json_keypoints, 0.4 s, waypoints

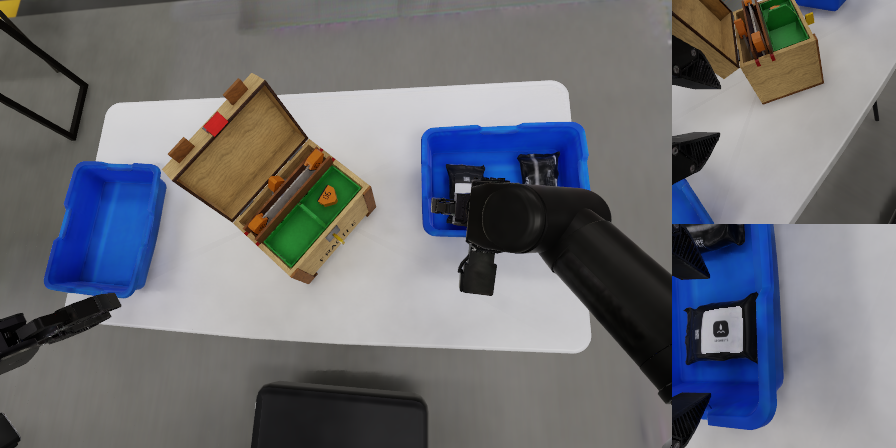R 523 -316 95, 34 -1 -94, 4 100 0, 94. L 286 276 288, 42 -35 -84, -41 75 -52, 39. Camera 296 -199 855, 23 18 -96, 6 -98 -17
{"right": {"points": [482.9, -313.9, 208.3, 520.9, -372.8, 95.3, 526.0, -258.6, 95.4]}, "left": {"points": [235.4, 317.8, 388.2, 273.8, 297.8, 272.4, 298.2, 253.8, 303.1]}}

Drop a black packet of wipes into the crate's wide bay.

{"right": {"points": [482.8, -325.8, 196.6, 522.2, -384.2, 83.9, 525.4, -270.2, 83.7]}, "left": {"points": [235.1, 317.7, 387.9, 273.6, 297.7, 272.2, 297.9, 253.8, 302.8]}}
